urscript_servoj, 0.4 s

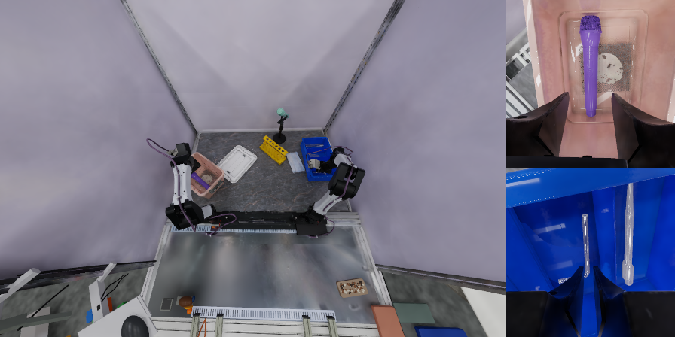R joints -26 101 65 -47 -17 -110, 320 -435 47, 24 23 -95, 97 -10 22, 12. L joints 17 70 67 -57 -19 -28, 247 423 199, 35 45 -82, 78 -63 -1, 50. Camera -164 12 955, 49 4 -87, 1 -100 -4
servoj([-0.4557, 1.7622, 1.1303, -0.8181, -0.3006, -1.9161]) # right
rq_move(219) # right
servoj([0.2976, 1.2221, 1.1696, -0.9991, -0.3366, -0.4974]) # left
rq_move(105) # left

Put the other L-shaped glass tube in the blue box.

servoj([-0.4028, 1.6376, 1.3599, -1.1596, -0.2898, -1.8443]) # right
rq_move(171) # right
rq_move(106) # left
